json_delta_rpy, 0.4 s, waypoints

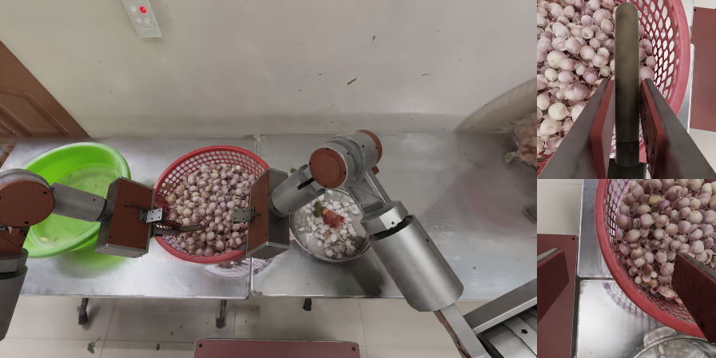R 501 76 246, 0 50 -87, 100 -1 -1, 66. L 523 251 202, 8 -55 -83, -99 -14 -1, 14. Camera 303 3 796, 52 3 -85, 1 -100 -2

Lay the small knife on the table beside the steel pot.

{"right": {"position": {"x": 0.1, "y": -1.6, "z": -2.4}, "rotation": {"roll": -0.2, "pitch": 0.0, "yaw": -0.2}, "grip": 0.77}, "left": {"position": {"x": -19.5, "y": -89.3, "z": 6.1}, "rotation": {"roll": -0.1, "pitch": -0.1, "yaw": -7.9}, "grip": 0.00}}
